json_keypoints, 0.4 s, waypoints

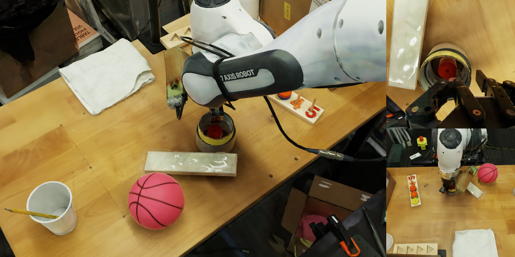R 555 22 65, -2 -5 -100, 87 -50 0, 27. Camera 95 401 876, 46 -32 -83, -57 -82 0
{"arm": {"points": [558.1, 27.0, 185.1, 534.6, 33.3, 65.2, 575.8, 9.8, 65.3]}}

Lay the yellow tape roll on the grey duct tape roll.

{"arm": {"points": [555.2, 27.6, 235.3, 532.1, 33.8, 115.3, 573.0, 10.5, 115.5]}}
